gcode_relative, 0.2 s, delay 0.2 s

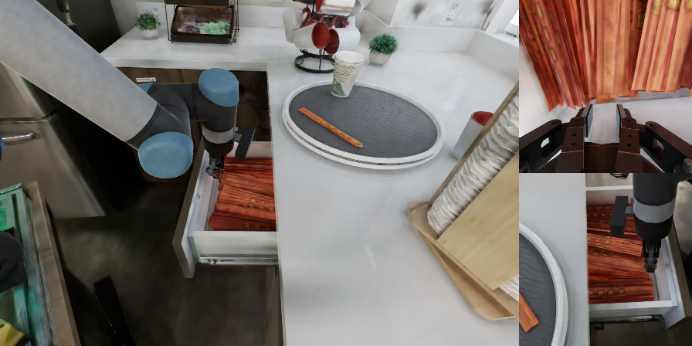R 526 -21 -82, 5 24 -97, -76 -62 -19, 29. Camera 277 -500 407, 47 56 -69, 78 -62 3

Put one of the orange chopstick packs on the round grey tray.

G91 G1 X0.3 Y0.4 Z-2.3 A0.0 B0.0 C0.0 S28.6
